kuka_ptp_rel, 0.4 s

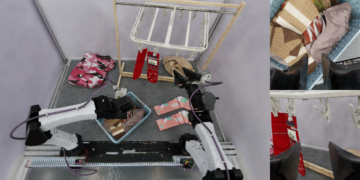R joints 2 38 30 32 -16 7, 291 -240 370, 87 31 39, 34 -94 0, 49. L joints -69 76 66 -54 -29 -57, 155 47 168, 57 -19 -80, -14 -98 13, 22. Camera -193 1 891, 57 -2 -82, -1 -100 2

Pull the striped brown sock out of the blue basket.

R: PTP_REL {A1 -0.02, A2 -0.19, A3 -0.01, A4 -0.34, A5 -0.01, A6 0.12}
R: GRIP(50.2)
L: PTP_REL {A1 -1.24, A2 4.45, A3 0.76, A4 -7.92, A5 3.75, A6 -14.45}
L: GRIP(27.8)
